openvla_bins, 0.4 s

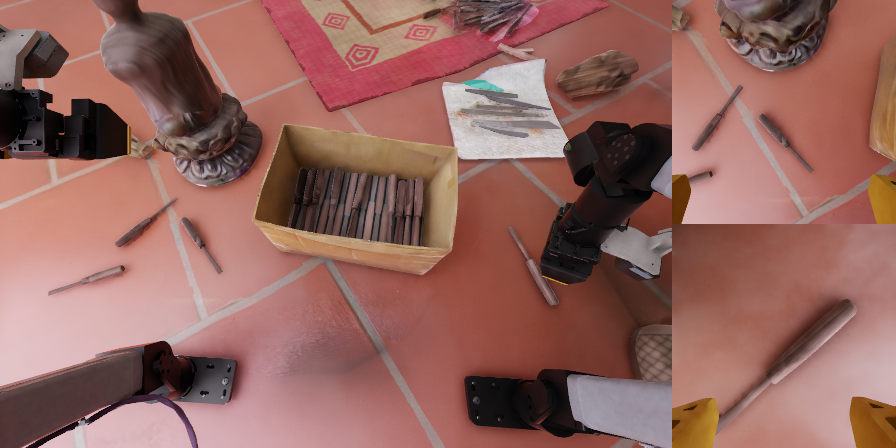R 396 56 483, 27 54 80, -53 77 -35, 63. L -320 -103 348, 7 -2 100, 100 1 -7, 93. Camera 559, -4 -43 -90

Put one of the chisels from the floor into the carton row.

127 142 146 127 128 128 178 128 128 128 128 128 128 255
